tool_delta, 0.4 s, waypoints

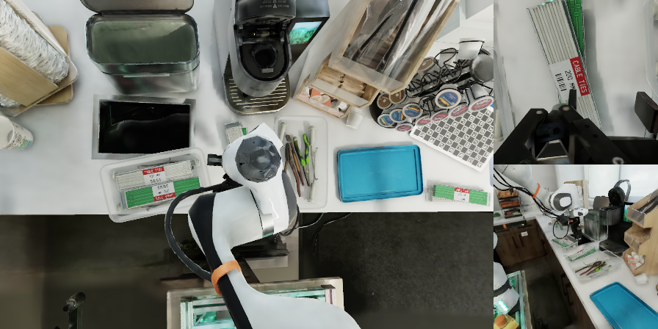R 90 777 56, 1 100 7, -100 0 5, 62. Camera 891, 16 98 6, 99 -16 0

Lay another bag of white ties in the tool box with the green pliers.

R488463512493478463500
